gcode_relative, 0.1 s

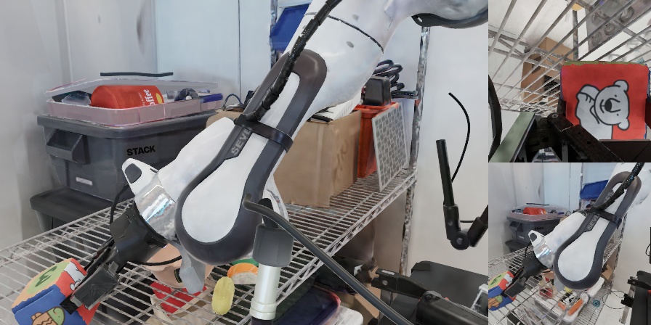R 706 177 69, 58 44 -68, -60 80 0, 74. Camera 148 540 447, 56 -78 -28, -81 -58 0

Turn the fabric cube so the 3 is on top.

G91 G1 X-1.0 Y-0.8 Z-1.1 A0.0 B0.0 C0.0 S83.5
